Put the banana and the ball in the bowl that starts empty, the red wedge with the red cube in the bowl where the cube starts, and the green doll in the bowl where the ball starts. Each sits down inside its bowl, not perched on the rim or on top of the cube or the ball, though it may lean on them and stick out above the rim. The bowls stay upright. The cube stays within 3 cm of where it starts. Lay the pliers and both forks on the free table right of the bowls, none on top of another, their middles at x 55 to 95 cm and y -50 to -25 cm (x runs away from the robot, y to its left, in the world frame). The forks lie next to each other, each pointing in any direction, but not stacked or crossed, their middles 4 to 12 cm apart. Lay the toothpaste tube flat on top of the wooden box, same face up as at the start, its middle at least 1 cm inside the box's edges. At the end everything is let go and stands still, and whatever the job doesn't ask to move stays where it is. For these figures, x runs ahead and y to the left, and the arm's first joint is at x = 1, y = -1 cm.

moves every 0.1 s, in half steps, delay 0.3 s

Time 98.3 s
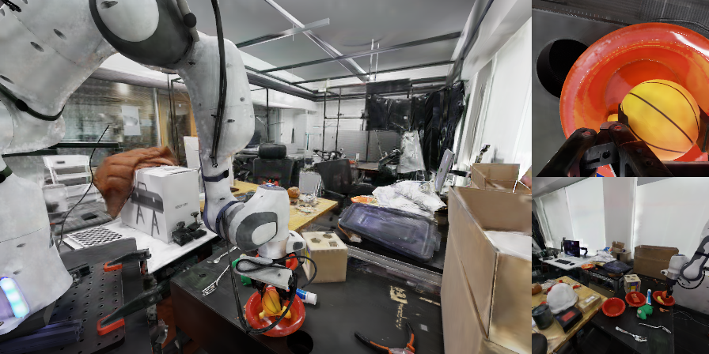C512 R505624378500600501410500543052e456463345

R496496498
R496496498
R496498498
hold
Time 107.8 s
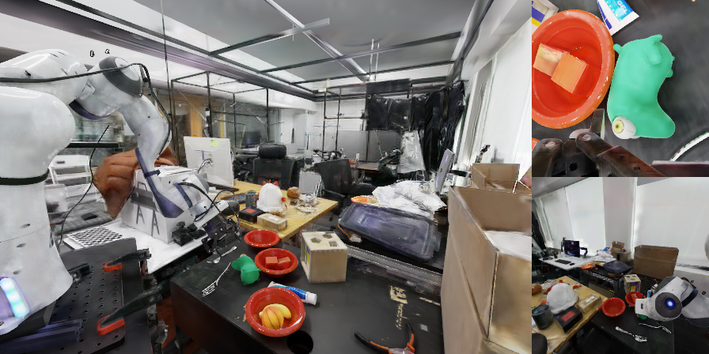C512 R469617437561576479426544449087e382472417

R507520525494494497500
R507518523494496497500
R505516522496496497500
R505516522
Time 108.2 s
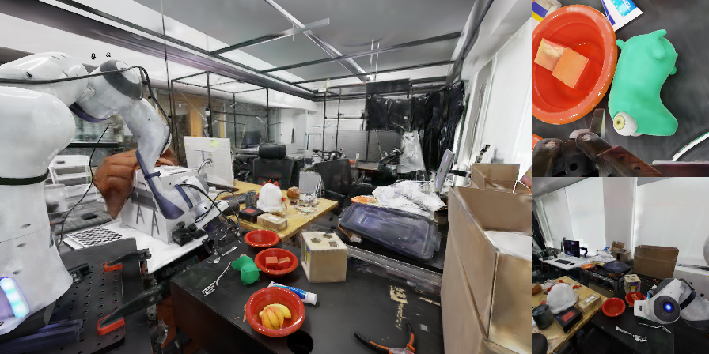C512 R470619438562575479428544447087e381474417

R503514522
R503514522
R502512520
R502510514
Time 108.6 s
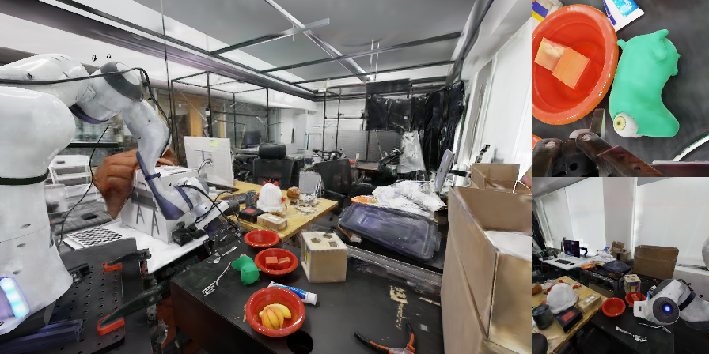C512 R470619438563575478428544446087e381475418

R501506506
hold
hold
R500496498
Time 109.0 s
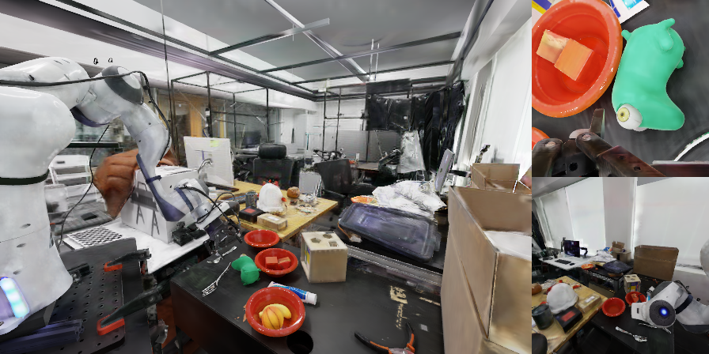C512 R470621441563574478429544445087e381477418

R500494498
R500494498
R500494498
R500494498
R500494498
R500494498
R500494498
R500494498
R500496498
R498496498
R498498496
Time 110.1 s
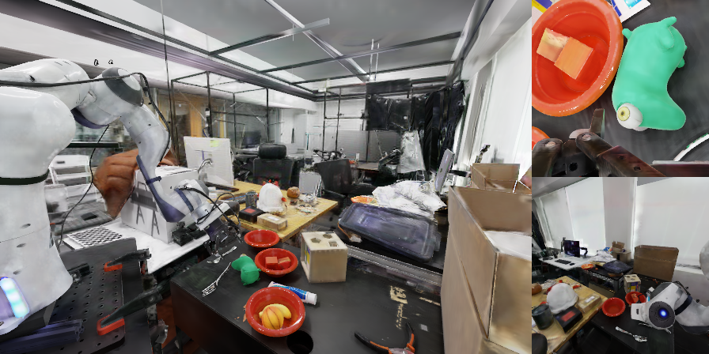C512 R470621441564574478430545445087e380478419

R497500494
R497500494
hold
hold
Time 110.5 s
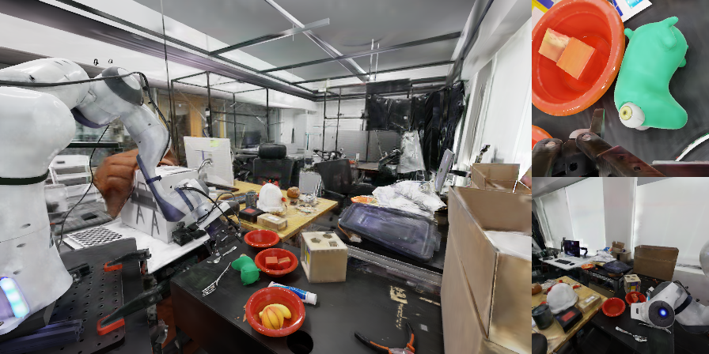C512 R470621441564574478430545445087e380477419

hold
hold
R512514503
R526528501
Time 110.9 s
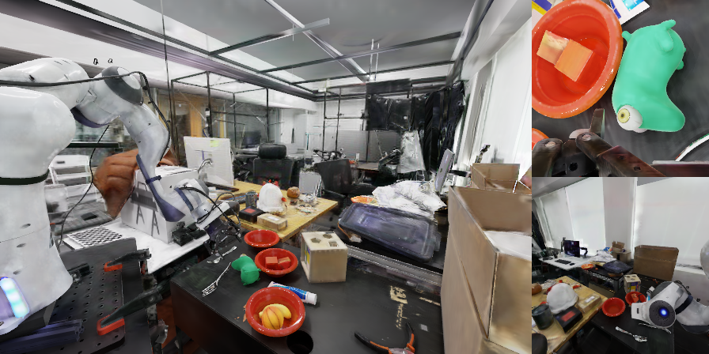C512 R470621440564574478429544445087e381477419

R542544497
R550556496502502502500
R546560500
R541564505
R533562510
R524556513504496502500
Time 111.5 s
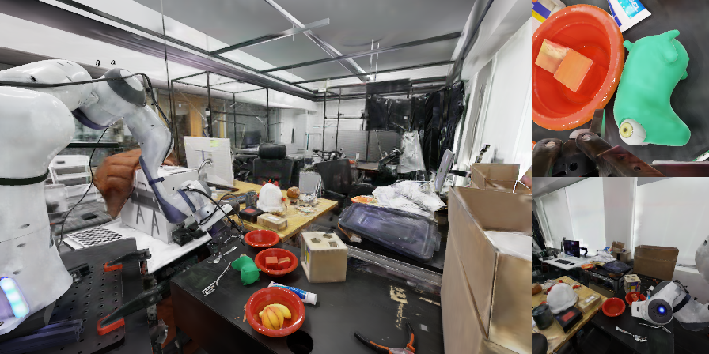C512 R474622438563573476429544446087e383479419

R520552516504496502500
R518548514504496502500
R516544514504496502500
R514542514506498501500
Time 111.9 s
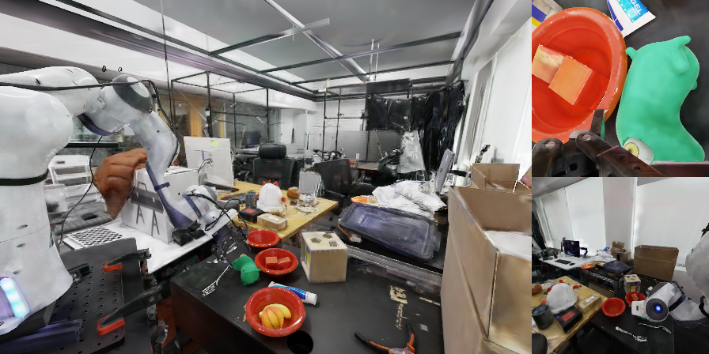C512 R479627436563573476428544446087e386484420

R514542512506498501500
R514540512506498503500
R514538512506498503500
R511536509506498501500
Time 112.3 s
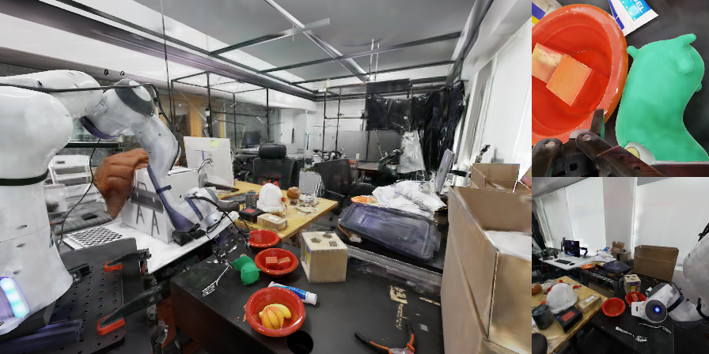C512 R480629436564573476429544445087e387486420

R505534507506498501500
R503532508
R505530509
R505528511
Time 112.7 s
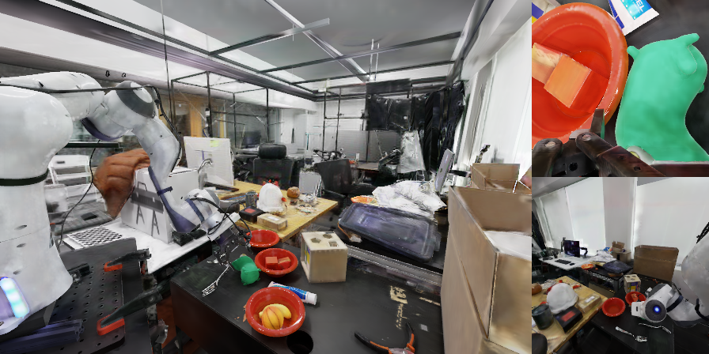C512 R481630436564573476429544445087e388487420

R505526511
R505526511
R507524509
R509518507
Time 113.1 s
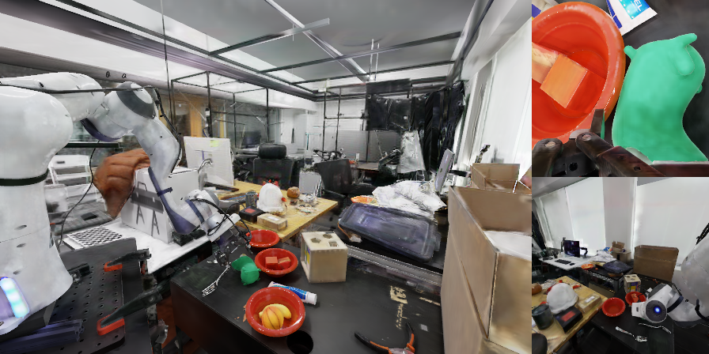C512 R481631436563574476429544445087e388488420

R509510505
R506502503
R502496502
R500494500
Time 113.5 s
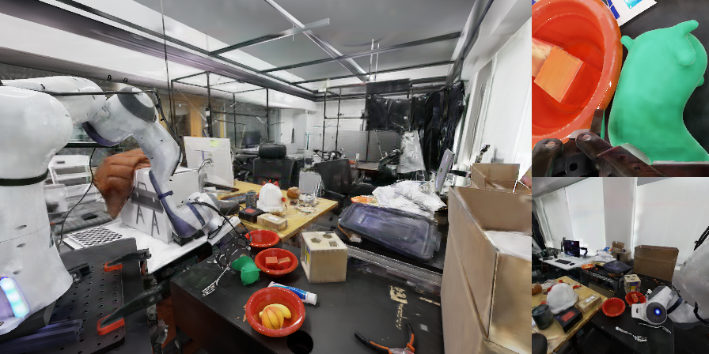C512 R481634437563574478429545446087e388491421

R498494500
R496496498
R496496498
R496496498
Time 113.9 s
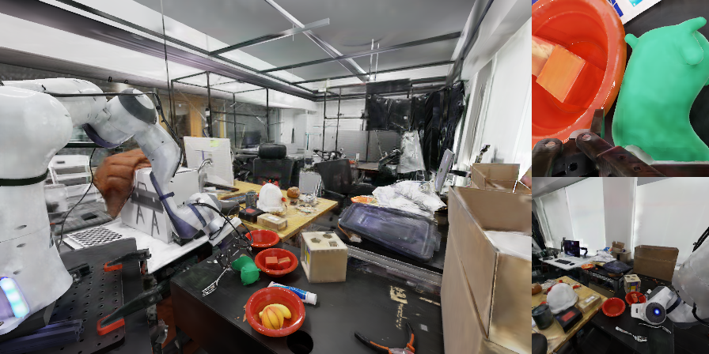C512 R482634437564574479429545446087e388492421

R496496498
R496496498
R496496498
R496496498
R496496498
R496498497
R495498495
R495498495
R495500495
R496500497
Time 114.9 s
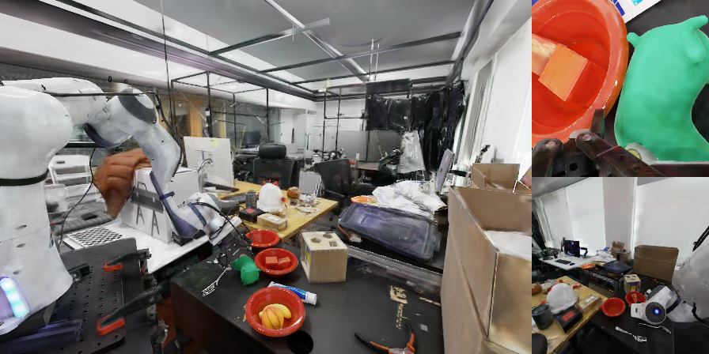C512 R482634438564574479429546446087e388492421

R496500498
R498498498498500500460
R498496500498500500460
R500496500498500500460
R502496498498500500460
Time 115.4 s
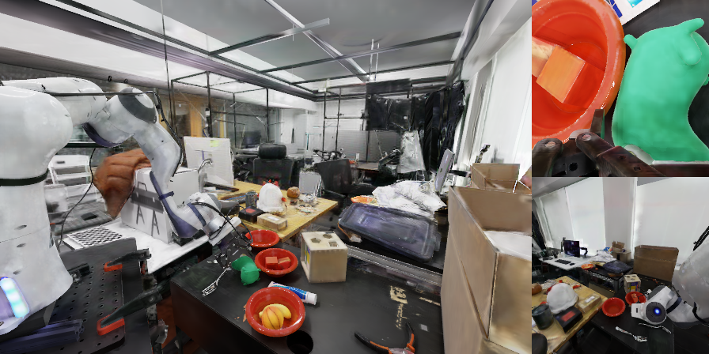C512 R481634437563574479429545446085e388491421

R502496498498500500460
R502500496498500500460
R503502496498500500460
R504500498498500500460
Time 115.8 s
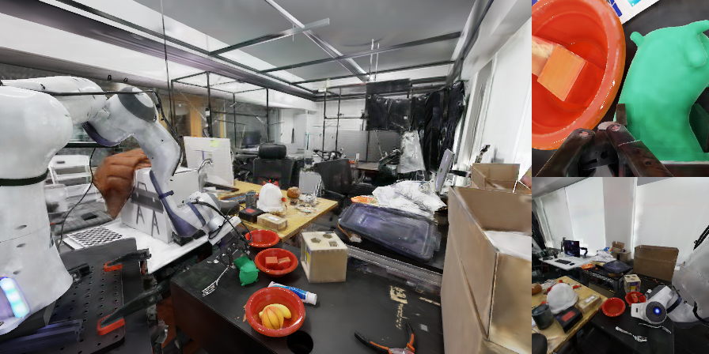C512 R481633437563575479429545447054e388491421

R504500498498500500460
R504500498
R504500498
hold
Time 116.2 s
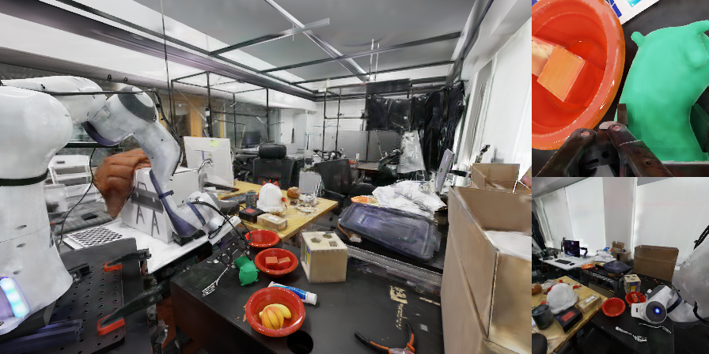C512 R481633437563575479429545446053e388491421

hold
hold
hold
hold
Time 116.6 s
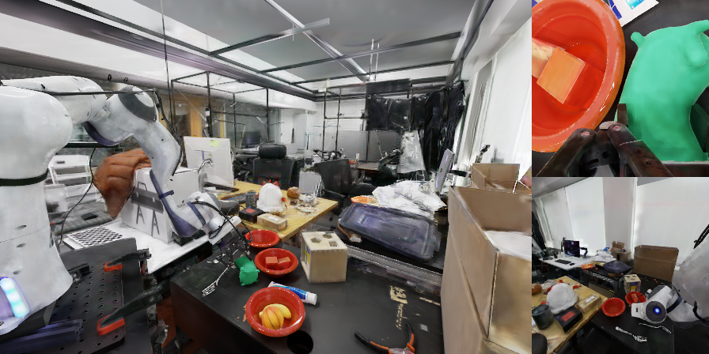C512 R481633437563575478428545446053e389490421

hold
R494484503
R488468503
R478432503500498502490
R470400500500496504490
R474372517501492510490
R482354532502490516490
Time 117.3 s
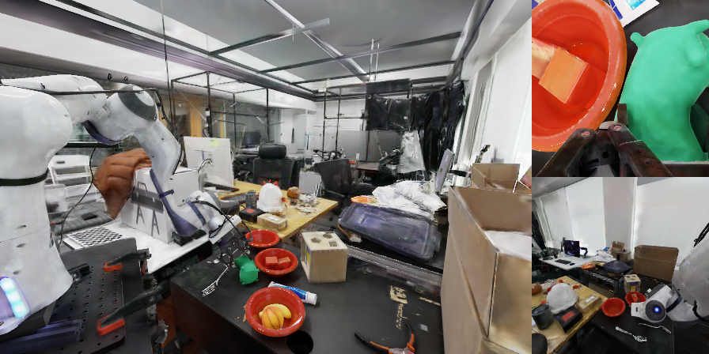C512 R481632437563575478428544447053e389488420

R498362563503488522490
R510380583503486526490
R519416590505486528490
R525446592507488525490
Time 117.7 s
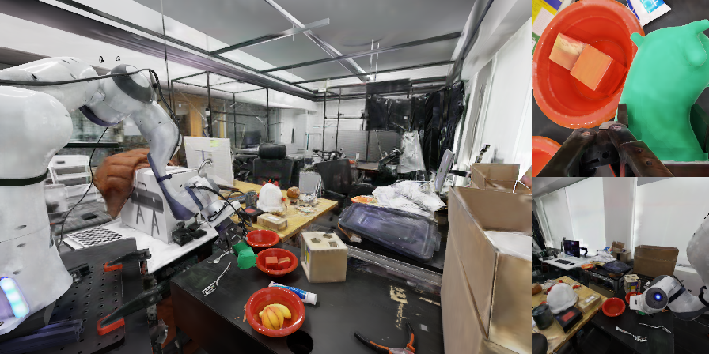C512 R479617443560578481428542444053e390474417

R527472591507490523490
R516498563504494516490
R512514567502492514490
R513522575502490514490
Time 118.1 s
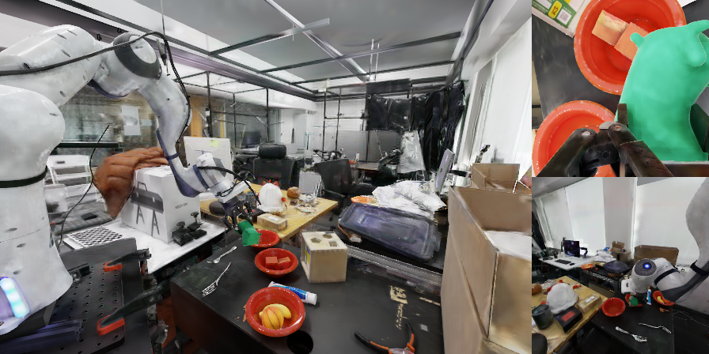C512 R483602456551585487428534440053e403459408

R517526591504490518490
R517528573503492512490
R525540574503492512490
R525552578504492514490
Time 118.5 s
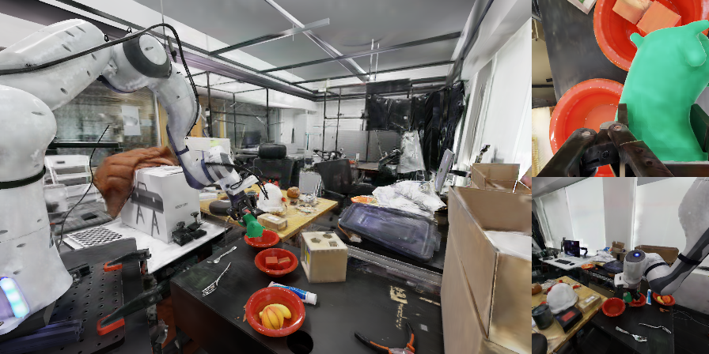C512 R485599465544589491428529437053e412459405

R525558588504492516490
R525564590506492515490
R522568582506492513490
R516570569505494509490
